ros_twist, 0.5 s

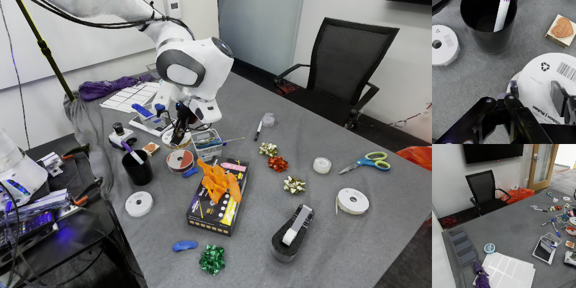R 455 -194 137, -37 35 -86, 66 75 2, 42. Camera 255 -751 616, 41 63 -66, 81 -59 -5

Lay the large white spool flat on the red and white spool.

twist: {linear: {x: -0.020, y: 0.006, z: -0.028}, angular: {x: 0.05, y: 0.00, z: -0.07}}
gripper: {position: 0.032}
